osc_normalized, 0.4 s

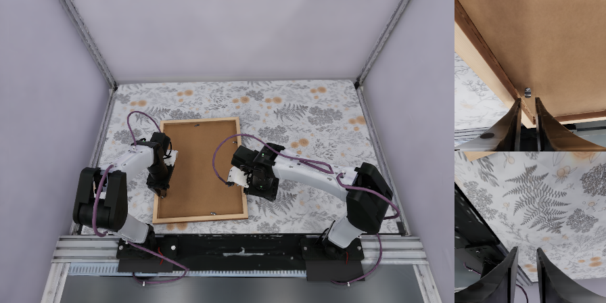R 153 -103 105, -1 -1 -100, 97 -23 -1, 21. L 192 276 29, -3 0 -100, -19 -98 1, 14. Camera -158 19 959, 49 2 -87, 1 -100 -2

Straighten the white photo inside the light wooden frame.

[0.000, 0.000, 0.000, 0.000, 0.000, 0.000, 0.51, 0.502, 0.028, 0.077, -0.002, -0.007, 0.021, 0.69]
